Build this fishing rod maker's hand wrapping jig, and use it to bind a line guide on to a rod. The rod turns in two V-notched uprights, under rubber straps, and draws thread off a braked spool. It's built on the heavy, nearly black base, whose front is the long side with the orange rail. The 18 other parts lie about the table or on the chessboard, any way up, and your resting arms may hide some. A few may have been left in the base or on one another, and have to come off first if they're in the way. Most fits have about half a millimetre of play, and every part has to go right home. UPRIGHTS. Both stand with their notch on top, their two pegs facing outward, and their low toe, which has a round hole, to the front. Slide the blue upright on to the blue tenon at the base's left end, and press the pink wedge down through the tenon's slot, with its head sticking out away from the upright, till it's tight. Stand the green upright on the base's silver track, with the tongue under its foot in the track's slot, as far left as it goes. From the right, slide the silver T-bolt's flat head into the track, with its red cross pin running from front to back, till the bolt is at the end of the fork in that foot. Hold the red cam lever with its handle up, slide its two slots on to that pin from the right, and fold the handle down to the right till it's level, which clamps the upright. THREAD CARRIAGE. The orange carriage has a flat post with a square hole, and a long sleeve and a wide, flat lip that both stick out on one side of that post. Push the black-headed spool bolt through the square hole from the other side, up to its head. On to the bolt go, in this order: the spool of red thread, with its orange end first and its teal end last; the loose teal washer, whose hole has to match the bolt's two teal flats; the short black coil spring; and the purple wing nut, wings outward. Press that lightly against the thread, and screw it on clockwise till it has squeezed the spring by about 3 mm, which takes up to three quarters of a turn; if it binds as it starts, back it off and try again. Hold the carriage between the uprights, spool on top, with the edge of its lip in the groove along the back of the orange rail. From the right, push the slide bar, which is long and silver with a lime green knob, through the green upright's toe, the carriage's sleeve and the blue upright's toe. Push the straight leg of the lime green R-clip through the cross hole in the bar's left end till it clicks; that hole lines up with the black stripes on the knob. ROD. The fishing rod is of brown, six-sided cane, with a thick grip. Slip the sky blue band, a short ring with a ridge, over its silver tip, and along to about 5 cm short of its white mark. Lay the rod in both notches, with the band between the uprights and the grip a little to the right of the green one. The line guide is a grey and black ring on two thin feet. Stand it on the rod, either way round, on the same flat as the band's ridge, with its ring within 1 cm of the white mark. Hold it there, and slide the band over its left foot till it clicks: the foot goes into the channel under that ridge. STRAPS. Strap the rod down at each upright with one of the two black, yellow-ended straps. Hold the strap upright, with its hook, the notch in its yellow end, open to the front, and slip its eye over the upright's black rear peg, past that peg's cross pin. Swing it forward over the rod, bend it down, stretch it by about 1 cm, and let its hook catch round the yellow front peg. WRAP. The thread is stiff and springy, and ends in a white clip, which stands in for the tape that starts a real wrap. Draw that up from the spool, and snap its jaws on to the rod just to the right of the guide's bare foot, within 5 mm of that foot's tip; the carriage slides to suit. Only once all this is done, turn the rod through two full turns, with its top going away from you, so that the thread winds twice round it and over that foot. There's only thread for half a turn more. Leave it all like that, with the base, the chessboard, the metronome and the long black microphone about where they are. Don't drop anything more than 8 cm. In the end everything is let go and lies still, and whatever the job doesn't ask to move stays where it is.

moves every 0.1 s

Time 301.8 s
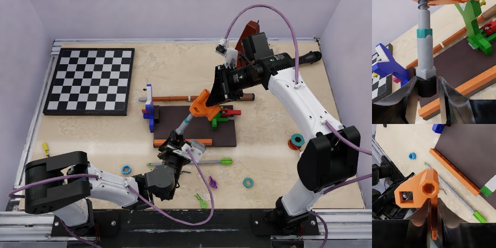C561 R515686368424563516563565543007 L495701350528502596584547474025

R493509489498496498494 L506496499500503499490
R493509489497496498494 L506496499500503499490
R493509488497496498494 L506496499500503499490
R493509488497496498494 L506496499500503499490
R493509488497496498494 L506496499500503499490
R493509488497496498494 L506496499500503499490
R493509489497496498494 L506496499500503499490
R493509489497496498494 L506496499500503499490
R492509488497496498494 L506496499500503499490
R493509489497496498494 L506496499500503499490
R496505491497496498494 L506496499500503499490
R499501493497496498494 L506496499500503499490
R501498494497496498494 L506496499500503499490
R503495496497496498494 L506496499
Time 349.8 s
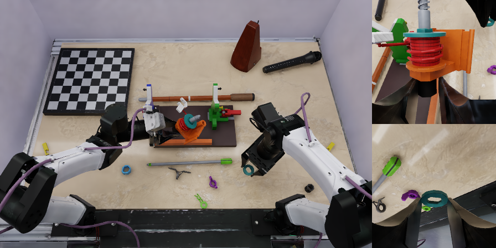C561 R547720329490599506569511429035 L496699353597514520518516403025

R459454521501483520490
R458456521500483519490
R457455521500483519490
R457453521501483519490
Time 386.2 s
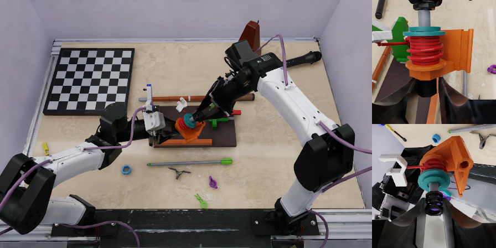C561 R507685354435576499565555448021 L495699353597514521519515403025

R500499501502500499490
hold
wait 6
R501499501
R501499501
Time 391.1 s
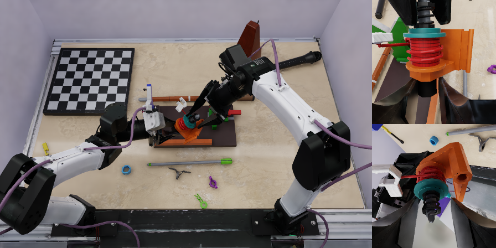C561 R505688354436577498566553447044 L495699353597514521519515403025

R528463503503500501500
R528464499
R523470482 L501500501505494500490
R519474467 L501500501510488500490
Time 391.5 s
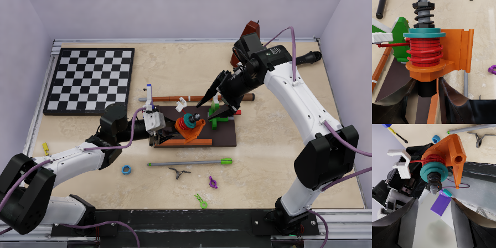C561 R512680355436577500565554447044 L496699353596514523520517403025

R517475455501496500500 L501500501513484500490
R518475449503495500500 L498498504515482500490
R517481453502495499500 L496495511514482499490
R515489460504489497500 L494494514516479499490
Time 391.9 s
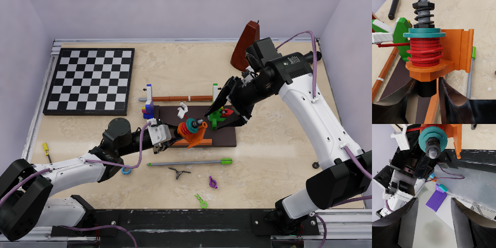C561 R517672343436576502566557451044 L497701350593512534530527409025

R513494467507483494500 L494494513517477498490
R512498471509479492500 L494493511518475498490
R513497474513476491500 L493491512519474498490
R514497478515475492500 L491490516515478498490
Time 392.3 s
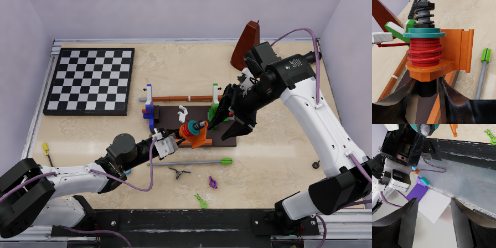C561 R519671335440580495577556468044 L499701349587506549542540419025

R516500479515474492500 L489493517510483498490
R517505480515474491528 L488494516506487498490
R518507480515474491528 L491496512504491498490
R518509482515474492520 L493499509503494499490
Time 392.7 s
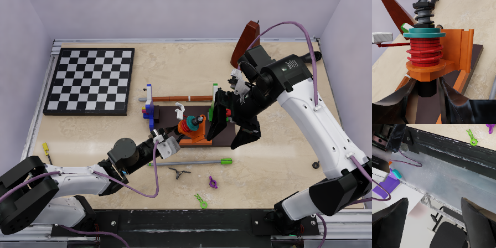C561 R522673329447584490585553495072 L498699352583501556550544426025

R519510484516473493500 L494501507502495500490
R519513485516473493500 L496502505501496501490
R520516485515473493500 L497501503
R520520487514473492500 L499500502
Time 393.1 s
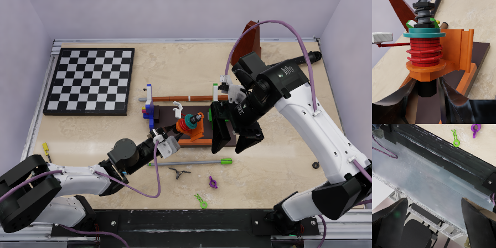C561 R525677325453588489585548523072 L496699353580501560553546428025

R519521490513473492500
R518522493513472493500
R516522495513472494500
R516521497514472494500
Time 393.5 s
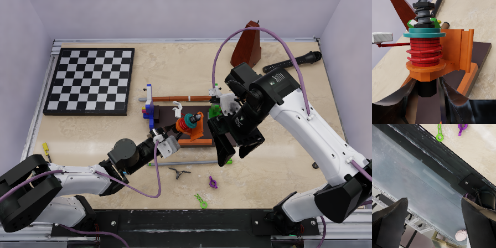C561 R529683321462591485578540548072 L496700353580501560553546429025

R515521498515472495500
R514520500515471495500
R514521501514471496500
R513520502513471496500
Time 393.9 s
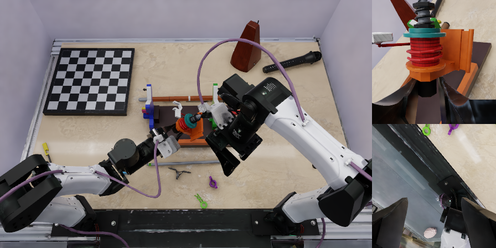C561 R532690320469594485563532571072 L496700353580501560553546429025

R513521502513472495500
R512521502513471495500
R512520502513471496500
R512520503512471496500
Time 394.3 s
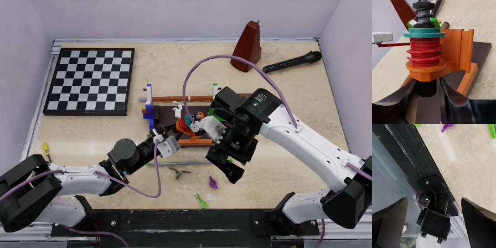C561 R534696319477596486543523587072 L496700353580501560553546429025

R511520503512472496500
R510520504512471496500
R509521504511471496500
R507520505511471496500
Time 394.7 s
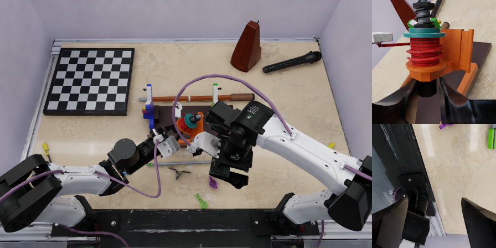C561 R536702318483598487521516596072 L496700353580501560553546429025

R506520505511471496500
R504519505511471496500
R504518506510471496500
R502517507510472496500
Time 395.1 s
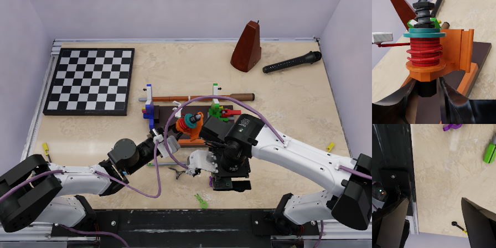C561 R536709318491599491491508599072 L496700353580501560553546429025

R500517507510472495500
R497518507510472495500
R494519508509471494500
R486521511507478495500
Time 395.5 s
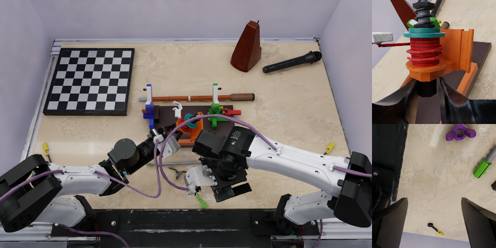C561 R534714318495600496464502593072 L496700353580501560553546429025

R480522513505485496500
R478521513504491497500
R480518511504494498500
R483513510504496499500
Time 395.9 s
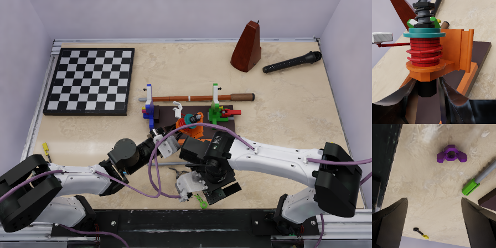C561 R527721320499600497456503590072 L496700353580501560553546429025

R489506508504498500500
R494501507503499500500
R498498506503499500500
R499498505
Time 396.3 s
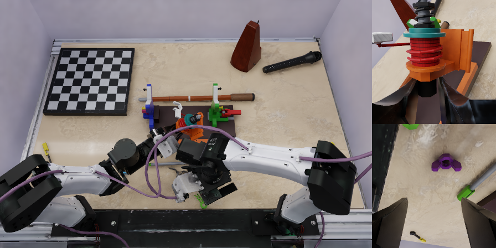C561 R525723320498600497455502589072 L496700353580501560553546429025

R500497505503499499500
R500497505
R501498505
R500498504
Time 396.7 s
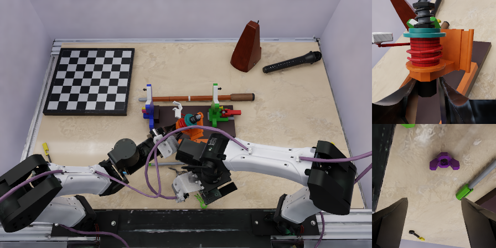C561 R525723321498600499455500589072 L496700353580501560553546429025

R500498502
R499498501
hold
hold
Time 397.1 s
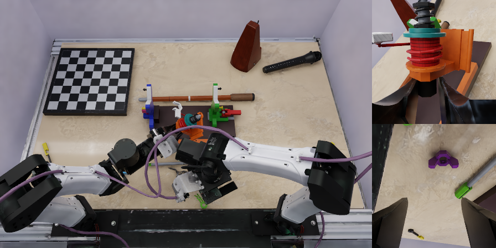C561 R526722322499600500454500589072 L496700353580501560553546429025

R499500500
R499500500
R500501500
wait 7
L500500500
hold
hold
hold
hold
hold
L493498502
L486496505
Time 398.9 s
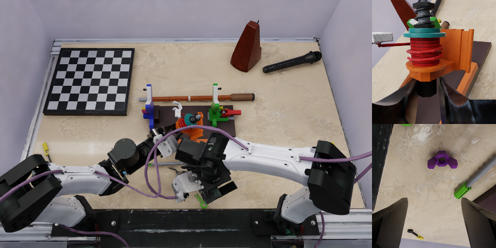C561 R525722322498600500454499589072 L496700354580501560553545428025

L479493507
R504500498 L474491507
R506500497 L478494503
R502502498 L482501499
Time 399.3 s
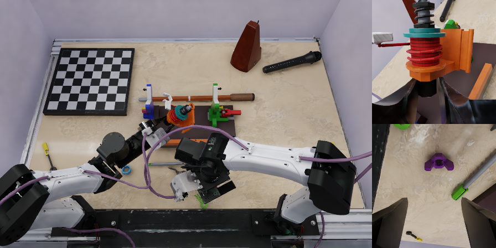C561 R524722322497600501454498589072 L489694357579497561556546431025

R499504499 L485508497497502503490
R496505499 L486512498496502503490
R496505500 L487511498496501503490
R493506500 L491511497497501502490
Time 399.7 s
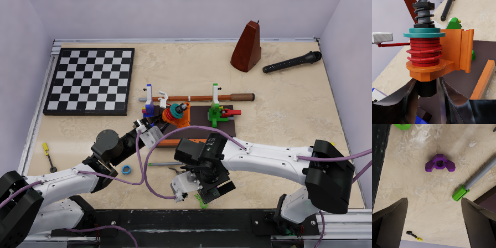C561 R524723322498600500454499589072 L486693358580498560554546430025

R490506501 L494511496497501502490
R488506502 L495510496497501501490
R487505502 L494510497497500501490
R488502502 L494510498497499501490
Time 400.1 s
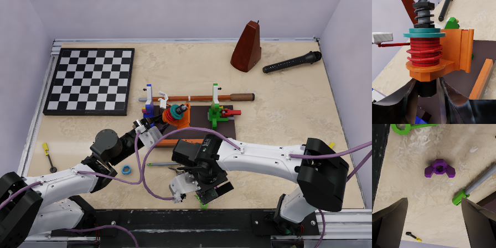C561 R523725322500600499453501588072 L486694358581498559553546429025

R489500502 L494510497497499501490
R490498502 L495508498
R491498502 L496504499
R491498502
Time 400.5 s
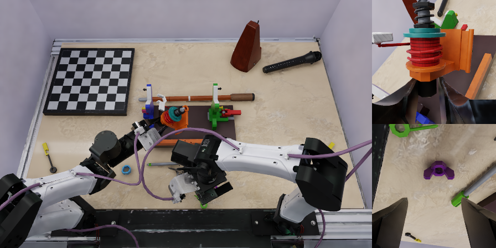C561 R523726322500600499453501588072 L485696357580500559553546428025

R491498502
R492497502
R495497501
R498498501
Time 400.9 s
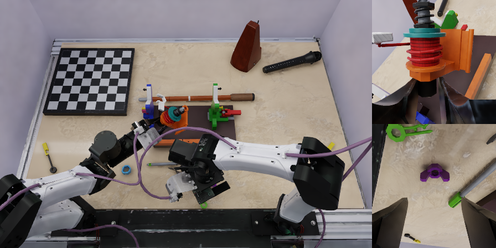C561 R521725323499600500454500589072 L485696357580500560553545428025

hold
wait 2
R500510500
R500519501
R501519500
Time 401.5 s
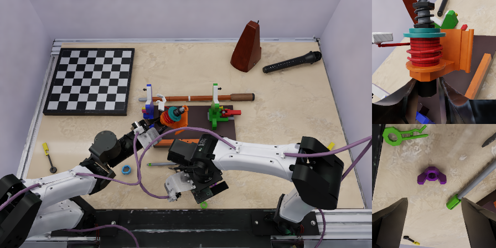C561 R520726323497600500454498589072 L485696357580500560553545428025

R505524499
R507524498
R507524498
R507523498500501498500
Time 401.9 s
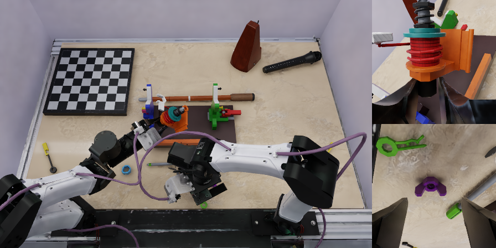C561 R519732323497600500454498589072 L485696357580500560553545428025

R507517498
R507516498
R507515498
R509517497499500497500
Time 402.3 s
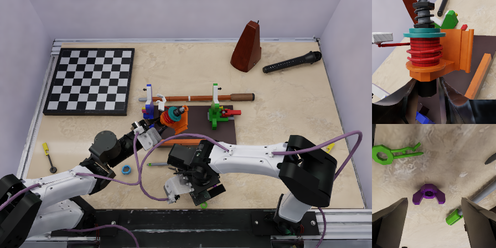C561 R518734324496600501455497589072 L485696357580500560553545428025

R510518497499500497500
R510516497499500497500
R510513497499500497500
R509510497
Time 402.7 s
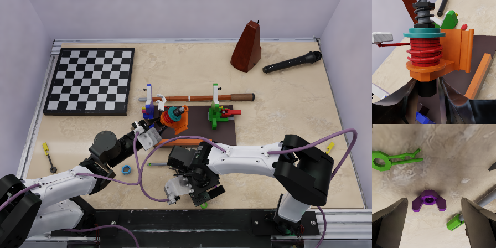C561 R518737324497600501455498589072 L485696357580500560553545428025

R510508497499500497500
R510508497499500497500
R511508497499500497500
R510507497499500497500
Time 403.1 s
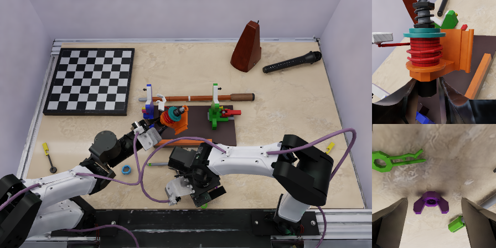C561 R520738323498600500455499589072 L485696357580500560553545428025

R506504498
R502501500
hold
hold
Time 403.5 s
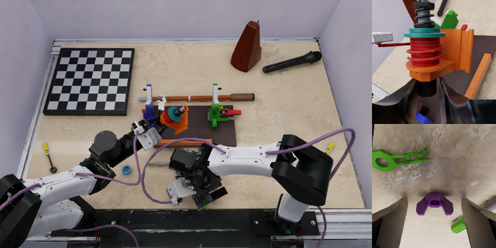C561 R521739323499600500455499589072 L485696357580500560553545428025

R500500500500499500460
R500500500500499500460
R500500500500500500471
R500500500500500500490
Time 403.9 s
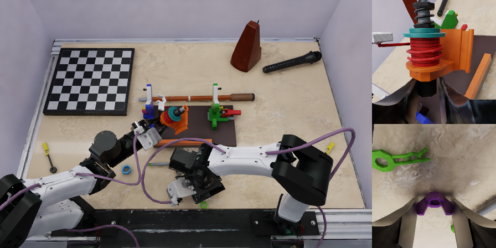C561 R521739323499600500455499589044 L485696357580500560553545428025

R500500499500500500489
R500500500500500500489
R500492500
R500485500
R500477500
R498470501
R495471502
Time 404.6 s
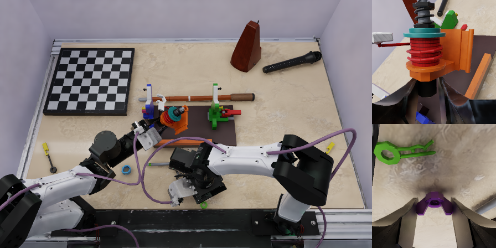C561 R522736322501600499455501589044 L485696357580500560553545428025

R493476503502500504490
R495483502501500503490
R496487502
R495487502
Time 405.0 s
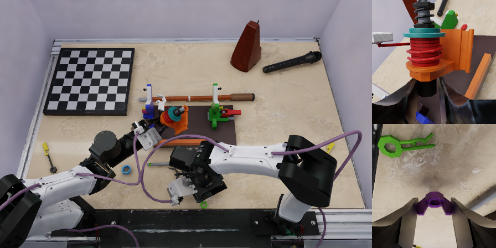C561 R522734322501600499455501589044 L485696357580500560553545428025

R493487502501500503490
R493488502501500503490
R495491502501500503490
R498496501
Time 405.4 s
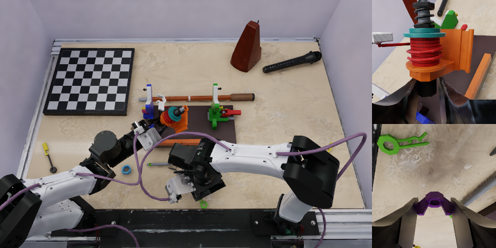C561 R520731323498600500455499589044 L485696357580500560553545428025

hold
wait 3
R501488493500501502490
R501474485499501505490
R499451485498504511490
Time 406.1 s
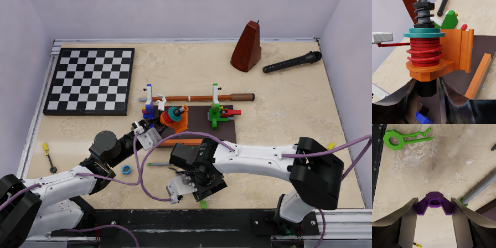C561 R521727322497600501455498589044 L485696357580500560553545428025

R495434487498505516490
R490427499496507519490
R489429507494507518490
R489436518493507516490
